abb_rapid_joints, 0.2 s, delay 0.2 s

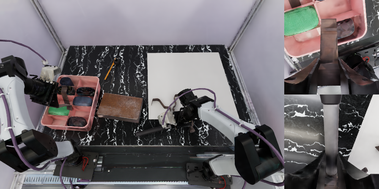R joints 28 83 47 -46 -21 -81, 208 -164 46, -4 38 -93, 94 33 9, 17. L joints 33 74 82 -89 19 44, 180 389 223, 30 -19 -93, -24 -96 12, 29. Camera -107 -28 852, 50 7 -86, 11 -99 -1
T_ROB_R: MoveAbsJ [27.8,82.7,46.9,-46.2,-20.8,-81.2], vmax, fine, tool0;
T_ROB_R: g_MoveTo 17.0;
T_ROB_L: MoveAbsJ [32.7,74.4,81.9,-88.7,18.7,44.2], vmax, fine, tool0;
T_ROB_L: g_MoveTo 29.5;

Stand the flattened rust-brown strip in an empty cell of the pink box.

T_ROB_R: MoveAbsJ [28.3,86.3,43.1,-43.8,-19.2,-80.0], vmax, fine, tool0;
T_ROB_R: g_MoveTo 0.0;
T_ROB_L: MoveAbsJ [39.7,77.8,84.2,-89.7,5.2,38.1], vmax, fine, tool0;
T_ROB_L: g_MoveTo 0.0;
